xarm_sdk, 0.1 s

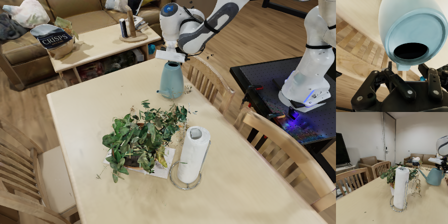R 541 -306 143, -17 -29 -94, 87 -49 -1, 64. Camera 783 587 816, -14 -63 -76, -97 22 -1
arm.set_servo_cartesian([540.8, -305.6, 143.4, -179.7, 19.6, 61.0])
arm.set_gripper_position(617)

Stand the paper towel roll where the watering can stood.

arm.set_servo_cartesian([547.1, -296.3, 179.3, -179.7, 19.6, 61.5])
arm.set_gripper_position(847)
